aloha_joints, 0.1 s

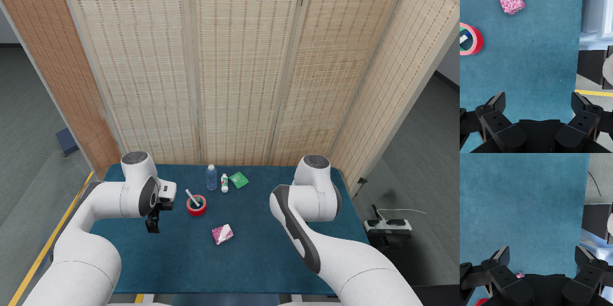R joints -1 -41 1 -154 -1 113 45, 328 -253 303, 0 -3 -100, -100 -1 0, 85. L joints 1 -39 0 -152 -1 112 45, 331 248 300, -2 -2 -100, -100 -1 2, 85. Camera -113 8 1100, 71 -2 -71, -1 -100 2
[0.012, -0.688, -0.002, -2.661, -0.018, 1.949, 0.791, 1.00, -0.015, -0.723, 0.020, -2.683, -0.014, 1.965, 0.777, 1.00]

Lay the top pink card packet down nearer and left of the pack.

[0.004, -0.663, -0.024, -2.665, -0.035, 1.976, 0.752, 1.00, -0.015, -0.723, 0.020, -2.683, -0.014, 1.965, 0.777, 1.00]
